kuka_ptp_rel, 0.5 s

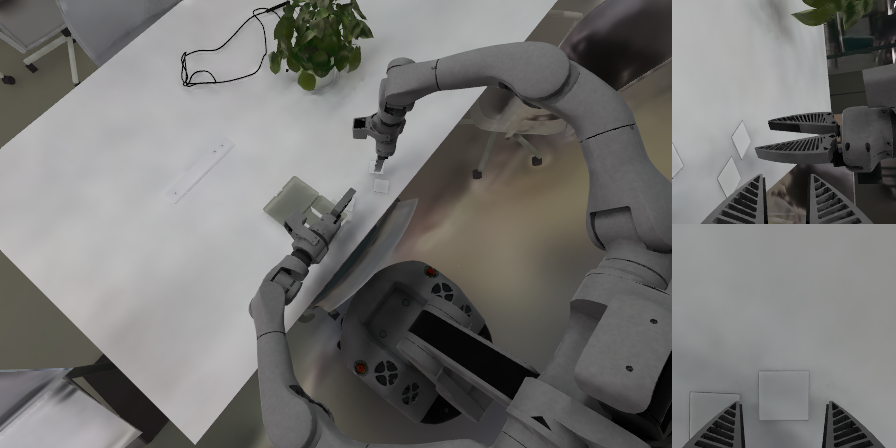R joints 55 -35 -138 -72 101 -57 14, 536 -308 57, 1 0 -100, 54 -84 1, 61. L joints -7 39 86 -72 -128 41 -22, 512 -118 141, 11 -95 -29, -8 -30 95, 31. Camera 308 199 1093, 18 -23 -96, -78 -63 0

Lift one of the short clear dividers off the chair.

R: PTP_REL {A1 -1.53, A2 0.42, A3 -0.15, A4 1.17, A5 -0.65, A6 1.25, A7 0.88}
R: GRIP(50.8)
L: PTP_REL {A1 -0.03, A2 0.00, A3 0.00, A4 -0.05, A5 -0.10, A6 0.00, A7 0.13}
L: GRIP(30.2)
